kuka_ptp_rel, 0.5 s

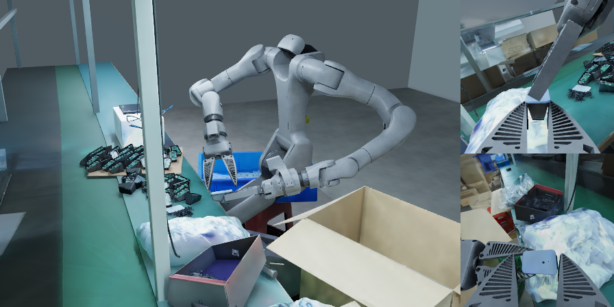R joints -26 -18 -70 -108 89 -54 -23, 402 298 172, 15 75 -64, 92 -34 -18, 82. L joints 152 28 -29 -127 -17 -15 -16, 382 321 136, 92 -31 -24, -38 -87 -33, 39. Camera 883 1682 818, -33 -88 -34, -94 35 0

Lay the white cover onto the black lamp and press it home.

R: PTP_REL {A1 -0.18, A2 -19.27, A3 4.36, A4 -18.52, A5 0.97, A6 -5.17, A7 4.07}
R: GRIP(84.0)
L: PTP_REL {A1 3.59, A2 -4.08, A3 6.55, A4 -13.96, A5 0.81, A6 14.09, A7 10.03}
L: GRIP(0.0)
